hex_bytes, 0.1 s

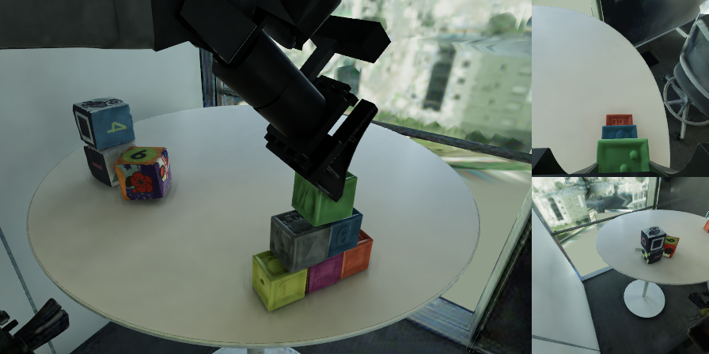R 72 215 370, 64 68 35, 47 0 -88, 45. Camera 374, 1 49 87, 100 -2 0

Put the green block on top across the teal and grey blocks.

8027F67FF8008008008BA
